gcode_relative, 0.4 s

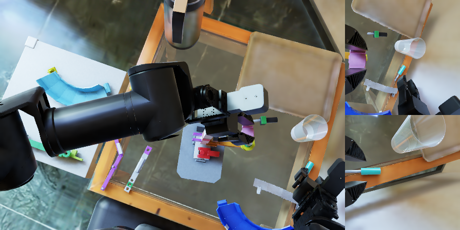R 312 -324 73, 48 -14 -87, -28 -96 0, 32. L 352 -110 206, 6 -62 -78, -95 -27 14, 31. Camera 172 16 1086, 18 6 -98, 31 -95 0

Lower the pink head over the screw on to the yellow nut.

T1 G91 G1 X0.0 Y0.0 Z0.0 A0.0 B0.0 C0.0 S31.3
T2 G91 G1 X-4.9 Y-18.2 Z-10.8 A6.3 B-3.1 C-3.9 S0.0
